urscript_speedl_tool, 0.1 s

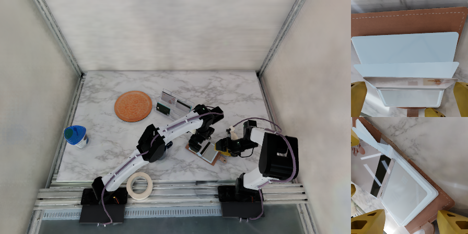R 242 942 371, -65 75 6, 75 66 -7, 49. L 154 931 406, 11 99 -11, 60 3 80, 84. Camera 970, 2 86 51, 100 -2 0

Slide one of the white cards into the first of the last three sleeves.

speedl(in_tool([0.004, 0.000, 0.000, 0.00, 0.00, 0.00]), a=5) # right
rq_move(117) # right
speedl(in_tool([0.020, -0.008, 0.004, 0.02, -0.08, -0.01]), a=5) # left
rq_move(39) # left
